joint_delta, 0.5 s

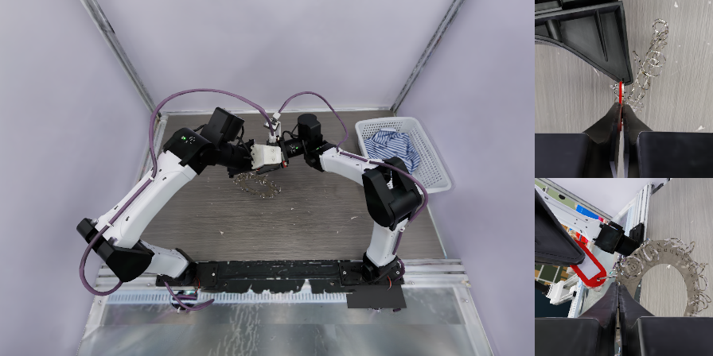R joints 30 109 73 23 -77 41, 280 53 222, -30 95 -4, 57 14 -81, 2. L joints -38 83 92 -63 16 50, 260 75 268, 27 -57 -78, -95 -4 -30, 3. Camera -112 15 856, 49 2 -87, 0 -100 -3

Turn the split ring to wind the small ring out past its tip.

R500502498498499501498 L501513489519508506497
